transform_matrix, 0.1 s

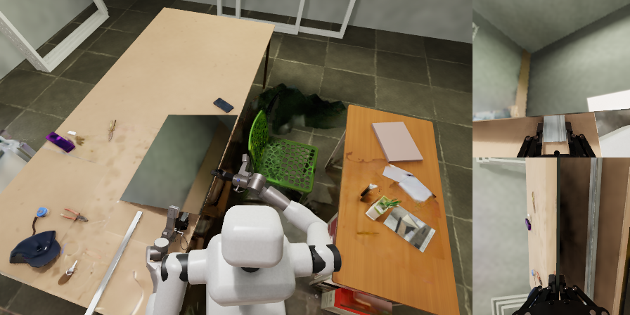R 498 134 145, 47 82 -33, -11 -31 -94, 5. L 307 301 20, 73 -25 -64, -32 -95 1, 31. Camera -151 45 1288, 54 -3 -84, -6 -100 -1
right matrix: 0.875 -0.115 0.470 0.498 -0.481 -0.313 0.819 0.134 0.053 -0.943 -0.329 0.145; gripper: 0.005
left matrix: 0.607 -0.322 0.726 0.307 -0.201 -0.947 -0.251 0.301 0.768 0.006 -0.640 0.020; gripper: 0.031

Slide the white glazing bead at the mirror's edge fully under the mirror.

right matrix: 0.875 -0.116 0.470 0.498 -0.481 -0.311 0.820 0.134 0.051 -0.943 -0.328 0.145; gripper: 0.000
left matrix: 0.608 -0.322 0.725 0.307 -0.204 -0.947 -0.249 0.300 0.767 0.004 -0.642 0.020; gripper: 0.050
